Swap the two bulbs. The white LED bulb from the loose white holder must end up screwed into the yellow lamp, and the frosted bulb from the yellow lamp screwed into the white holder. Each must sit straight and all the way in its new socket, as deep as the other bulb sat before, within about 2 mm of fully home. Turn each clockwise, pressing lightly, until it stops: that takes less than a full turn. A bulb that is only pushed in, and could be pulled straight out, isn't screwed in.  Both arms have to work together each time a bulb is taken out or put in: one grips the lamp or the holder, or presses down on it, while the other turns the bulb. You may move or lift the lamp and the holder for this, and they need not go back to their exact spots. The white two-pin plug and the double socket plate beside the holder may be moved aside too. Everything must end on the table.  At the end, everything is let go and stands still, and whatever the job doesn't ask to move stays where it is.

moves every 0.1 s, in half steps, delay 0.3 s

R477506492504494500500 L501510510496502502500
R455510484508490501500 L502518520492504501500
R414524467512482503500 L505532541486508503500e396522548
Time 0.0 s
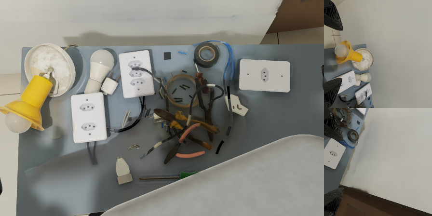C575 R582662320468559574592500540093e585651199 L419659274509556582599503487093e444625146

R387528457516474503500e478456396 L506546555478510504500e369532580
R372540447516472505500e503442394 L509556567473516508500
R376544444514472501500 L510556575473516508500
R370546441512472505500 L512558577471516508500
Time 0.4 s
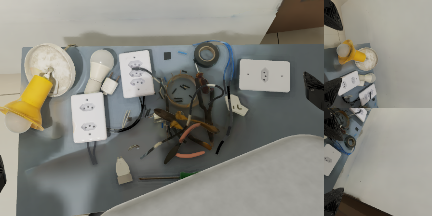C575 R570663317460551576587495549093e580649190 L419665279510563577599503485093e433628152

R370542445511472507500e533464463 L512558579471516508500
R370542447500480520500e538478483 L512558579471516506500
R368540445487482531500 L512562577471516506500e441482654
R370534449481486537500 L508558571473514506500e452470641
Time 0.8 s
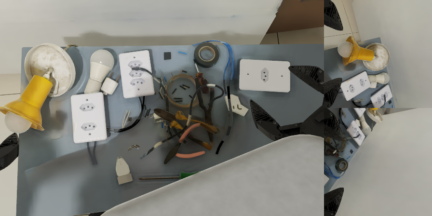C575 R545669308445540573576489564093e580640175 L420678292513579560597504474093e411635179

R373530456479490540500e493512511 L501556562473512508500
R398520466483494533500e511510515 L502540546479508506500
R428518472488494521500 L501526532486506505500
R463508487495496512500 L501514516494504502500
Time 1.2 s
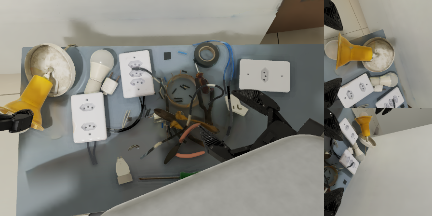C575 R519676298429532563569511572093e582638174 L422690306515589542593501464093e400633207

R488502497e505502506 L498504506
R498498500e510500505
hold
hold
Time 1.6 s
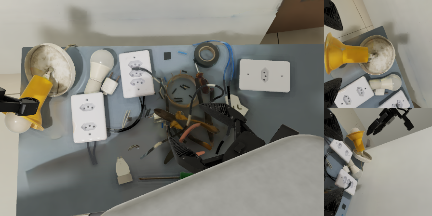C575 R507679294424526559564525572093e583639175 L423695311514593535592500461093e399629220

hold
hold
L503522506500500500488
L507542515500500500488
L514576519498502500485
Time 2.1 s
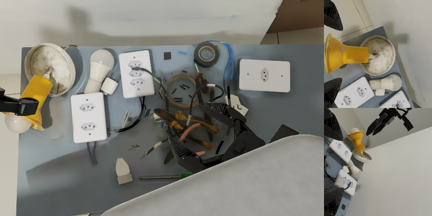C575 R507679294423526559564525573093e584639176 L422695311514593534592500461093e399629220

L520596528498504500491
L518586520496504500495e512506525
L515564513e510504521
L503536512
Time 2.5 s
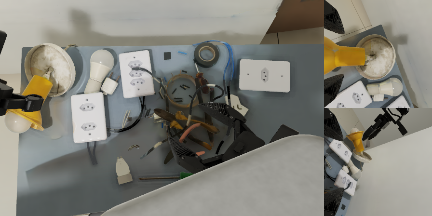C575 R507679294423526559564525573093e584639176 L423705316514593535592501460080e400631221

L505524506
L504510504500500500460
L504502502500500500460
L502498502500500500460
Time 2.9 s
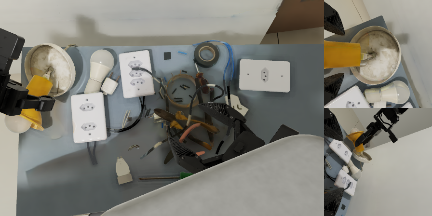C575 R507679294423526559564525573093e584639176 L425716318515593534591500459077e402632225

L502498502500500500460
L502500502502500500460
L502500502502500500460
L502498500500500498460
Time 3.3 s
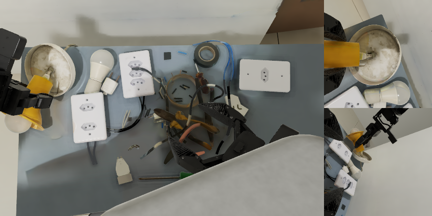C575 R507679294423526559564525573093e584639176 L426717318515593533591500459051e403632225

L500498500
hold
hold
hold
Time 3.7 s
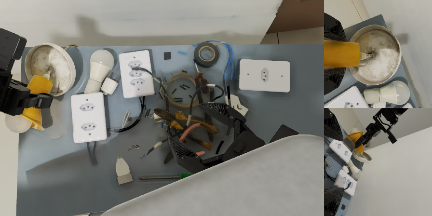C575 R507679294423526559564525573093e584639176 L426717319515593534591500459051e403632225

L500476502
L500452502
L507412509502494498490
L517388509504488494490
L547398512505470482490
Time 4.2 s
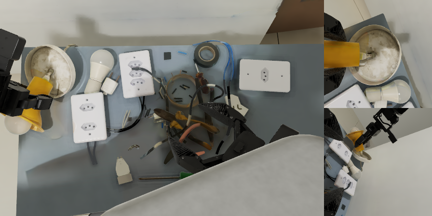C575 R507679294423526559564525573093e584639176 L426714317515593532591499459051e403632226

L567422510504452472490
L580442501501438466490
L590442499499426460490e569566469
L607450495500416452490e573570440
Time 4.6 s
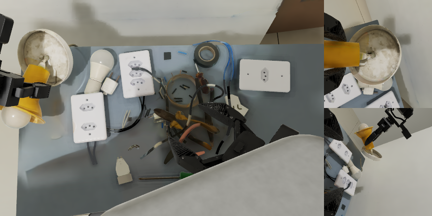C575 R507679294423526559564525573093e584639176 L431698318516592536595495470051e405634226

L608464485494410447490e589578419
L607490473490414449490e612580411
L604506476495432457490
L593502490501440464490
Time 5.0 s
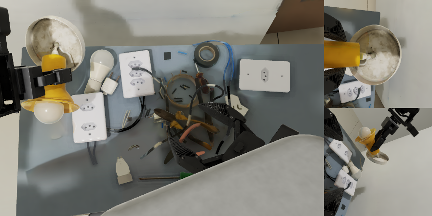C575 R507679294423526559564525573093e584639176 L445690321519587546596475508051e416643222

L595498492501440464490e612530427
L591500491501440464490e606516430
L597500490503446466490
L583498491502460472490
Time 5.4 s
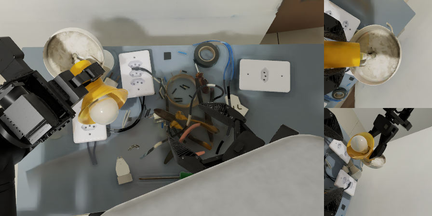C575 R507679294423526559564525573093e584639176 L465691318516583554564450558051e442655205

L565494495502470478490
L530494498501484490490e503498488
L518494499e492500497
L504492502
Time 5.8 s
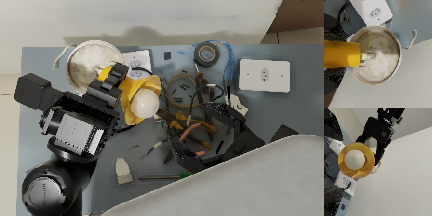C575 R507679294423526559564525573093e584639176 L478692316513580559534441573051e459656196

L502492504
L504492504
L504492504
L502494502
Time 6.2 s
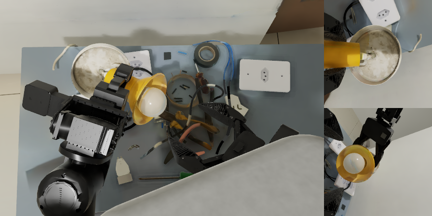C575 R507679294423526559564525573093e584639176 L480692316513580559530440575051e459656195

L502496502
hold
hold
hold
R485506511500500500483
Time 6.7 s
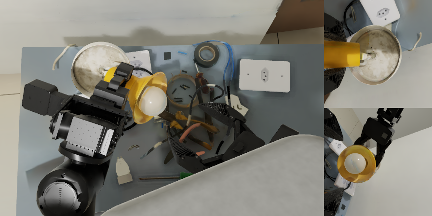C575 R507679294423526559564525573093e584640176 L480691316513579559530440574051e459656195

R472510522500500500483
R451516536500498502483e508536555
R438520547500498502491e510542571
R443518539
R453512530
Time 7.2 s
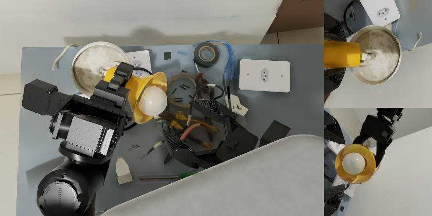C575 R503680297424526559564525572079e582642179 L480691316513579559530440574051e459656195

R470508520e515516541
R481506514e531510539
R490504503502498498460
R494500500500500500460
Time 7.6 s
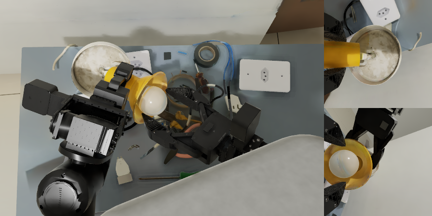C575 R494684304423525559564526573073e582648190 L480691316513579559530440574051e459656195

R498502498500500500460
R500502500500500500460
R500502500500500500460
R500504498498500500460
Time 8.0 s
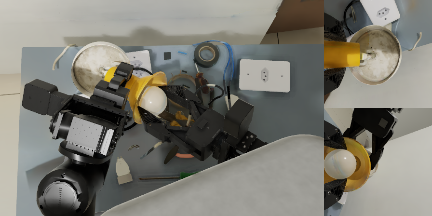C575 R492684305423525559564525573058e586649194 L480691316513579559530440574051e459656195

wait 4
R500502500513496491490
R500500500526492482490
R500502498543486467490e557496539
R500500500554482458490e566494548
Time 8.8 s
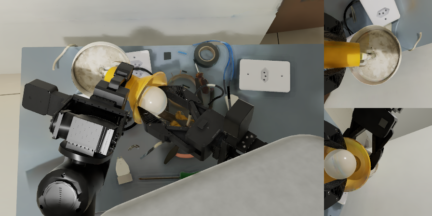C575 R492684305423525559563521574058e588649196 L480691316513579559530440574051e459656195

R500500500564476449490
R500500500571476446490
R500500498573476446490
R500500498571476448490
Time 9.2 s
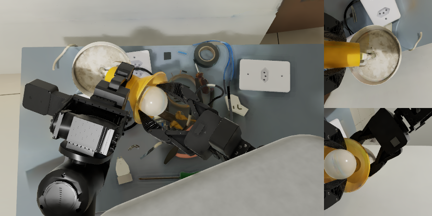C575 R492684305423525559556483581058e596649201 L481691316513579559530440574051e459656195

R502500500568476449490
R502498500568476449490
R504498498568478449490
R504498498568478449490
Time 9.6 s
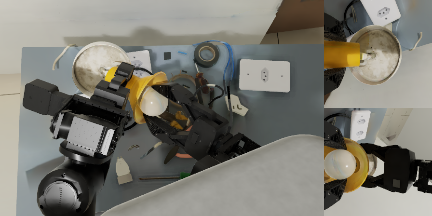C575 R492684305423525559525427564058e605647210 L481691316513579559530440574051e459656195

R502496498566478449490
R502496500567476447490
R502496500558480457490
R502498500549484464490
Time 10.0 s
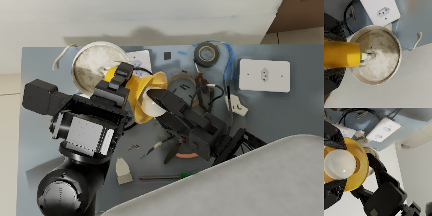C575 R493684304423525559480403515058e611644217 L481691316513579559530440574051e459656195

R506496495526492480490
R515494489506496495490
R538486471
R560478455
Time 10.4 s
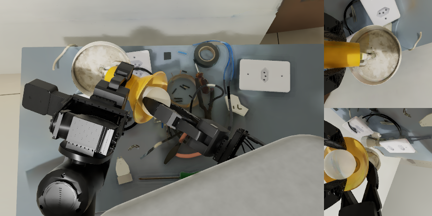C575 R494684304423525559456412480058e615641220 L480691316513579560530439574051e459656195

R565480443
R561480445
R533488465
R509496485
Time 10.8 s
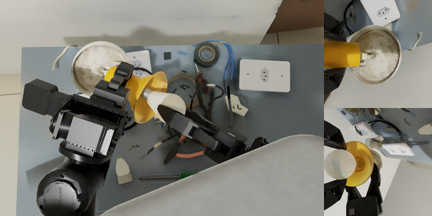C575 R502681298423525559456412480058e622635218 L480691316513579560530439574051e459656195

R498496498
hold
hold
hold
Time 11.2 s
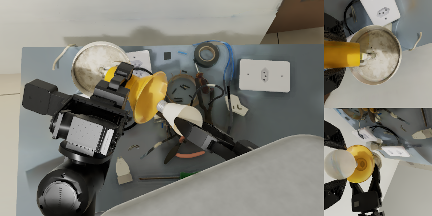C575 R509679293423525558456412480058e628628216 L480691316513579559530440574051e459656195

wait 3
R510504499491504507490 L490500497500506502490
R522508498483508515490 L480498494500510506490
R542518497470516526490 L457496490497520516490e409498515
R558526497459522533490 L445490487496528520490e376490522
R567530495453524534490 L427488488498532528490
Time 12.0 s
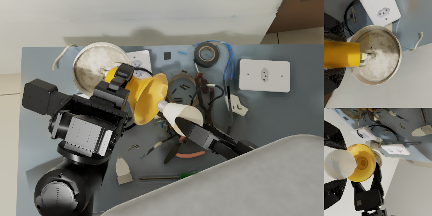C575 R509679293422524558460410484058e629627215 L480692316514580559532440574051e456656195

R567530493453522536490 L425488486498536528490
R567528493453522538490 L419488485498536528490
R569530496453522536490 L413490485496536530490
R567528495455522536490 L415494485496536530490e392446525
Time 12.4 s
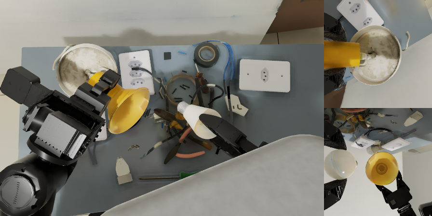C575 R520682292426523563484403517058e632622213 L470691312515584552555449566051e436654199

R569530496455524536490 L415494487496536530490e396436526
R569532494453524536490 L417506483495536532490
R569530494453522536490 L421514482496536530490
R569530496453522536490 L421524480494536528490
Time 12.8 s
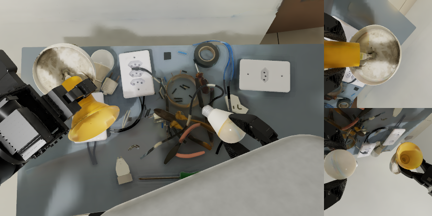C575 R533687291429524566517415549058e636615214 L455690308512588546579464550051e416645203

R569532496453522536490 L419528481494536528490
R569532494453522536490 L421534484494534528490
R569532492453522536490 L427536484494530526490
R565536489455522534490 L447542488494522520490
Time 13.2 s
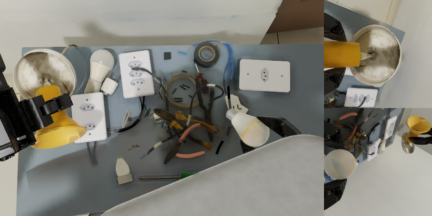C575 R547692290433528569551450570058e638611215 L438695303505592540596485524051e401633206

R563540489455520534490 L463548491497516514490
R549556490468514523490 L482556495498508506490
R537572493483508513490 L490560495
R524582498492504505490e455572460 L500554498
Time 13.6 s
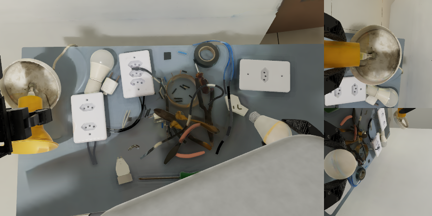C575 R559697290436532570569485571058e638611214 L428702301499593537600498508051e397628208

R522584504 L502546498
R516566505 L500532500
R510550505 L498522500
R500532500 L498512502
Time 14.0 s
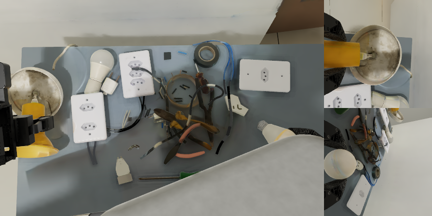C575 R566711289436535569573500568058e633620209 L426713300498593536600500505051e398630208

R498520500 L498508502
R498508500500500502519 L500502502502500500526
R498504498500500500519 L500502500500500500526
R498504496500498500516 L498502498500500502523
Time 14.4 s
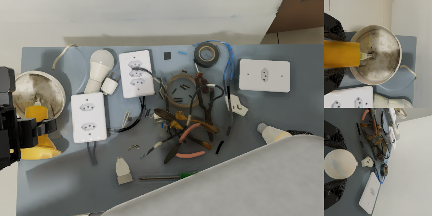C575 R568720290437535569574500567058e626629207 L426717300498593536600500505051e399632208

R496504496500498500508 L498500500500500502511
R498504496
R496502496
hold
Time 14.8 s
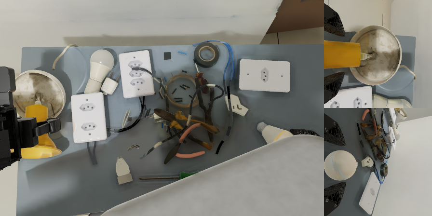C575 R568720290437534569574500568075e625629207 L426717300498593537600500506074e399632208

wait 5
R507484493 L500488494
R513468487 L501474488
R522440480 L500446480
R522420474 L500424474
R486408481498498506500 L509420491496506498494
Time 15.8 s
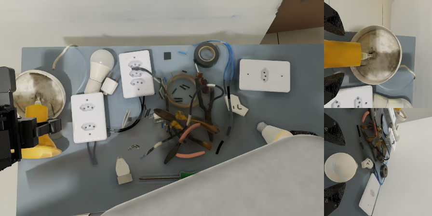C575 R568718288436535569573500568076e627627207 L427716299498593536600500506075e399631207

R448406492493498509500 L519426508492512497494
R413406507493496513500 L534444545488518495488
R395414511493496513500e518462524 L549464566483524493491
R378432518493496517500e498502498 L561480583481526490488
